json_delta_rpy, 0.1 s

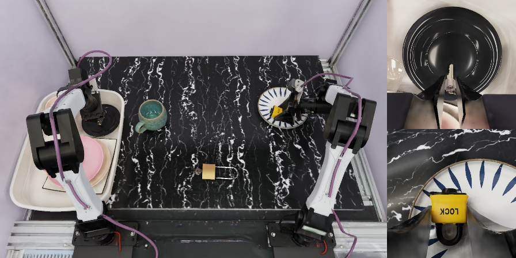R 457 -297 29, 27 89 -38, 95 -31 -7, 47. L 414 396 58, 42 10 -90, 21 -98 -1, 18. Camera -176 11 962, 51 2 -86, 1 -100 -2

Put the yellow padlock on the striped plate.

{"right": {"position": {"x": 0.0, "y": 0.4, "z": 0.4}, "grip": 0.05}, "left": {"position": {"x": 2.8, "y": 0.8, "z": -1.1}, "rotation": {"roll": 0.0, "pitch": -0.1, "yaw": 0.1}, "grip": 0.00}}
